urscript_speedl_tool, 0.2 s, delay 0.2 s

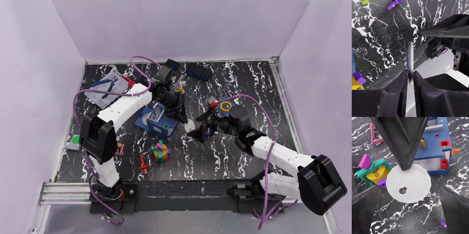R 65 787 411, -90 23 37, 42 24 88, 85. L 26 775 432, 64 77 -4, 75 -63 -17, 7. Camera 962, -1 87 50, 100 1 0

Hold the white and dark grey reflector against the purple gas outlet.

speedl(in_tool([-0.004, 0.002, -0.031, 0.01, -0.02, 0.01]), a=5) # right
rq_move(1) # right
speedl(in_tool([-0.004, 0.004, -0.003, 0.00, 0.00, 0.00]), a=5) # left
rq_move(255) # left
